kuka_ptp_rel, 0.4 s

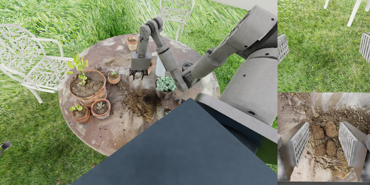R joints -73 88 106 -122 18 128 42, 470 -349 183, 18 -3 -98, -51 -86 -6, 38. L joints 75 104 -95 -78 10 43 -19, 602 449 41, 73 2 -68, 2 -100 -1, 81. Torso joints 154. Base. Head -35 54. Camera 47 -36 777, 46 -35 -82, -59 -81 1

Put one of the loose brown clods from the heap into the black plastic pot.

R: PTP_REL {A1 -0.67, A2 2.02, A3 -1.07, A4 0.81, A5 -2.38, A6 -0.53, A7 8.81}
R: GRIP(45.7)
SET_base({forward 0.3, left 0.0, turn_left 0.05})
